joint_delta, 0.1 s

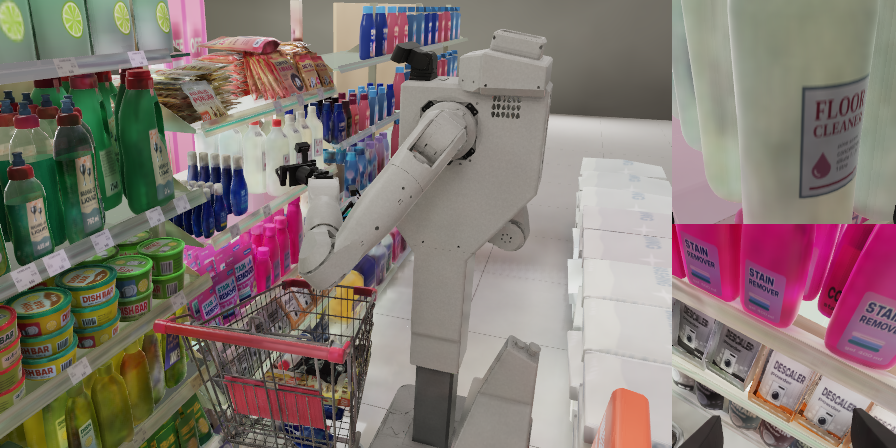R joints 28 -4 -11 127 17 -29 42, 430 -221 -432, 79 38 -49, 49 -86 13, 51. L joints 34 40 -59 -123 50 12 -33, 552 -40 -204, 84 -55 -1, -55 -84 0, 89. Camera -331 1674 301, 36 -87 -34, -92 -38 0

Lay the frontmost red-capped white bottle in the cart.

R500499500500499500500501 L508485499514499499506501
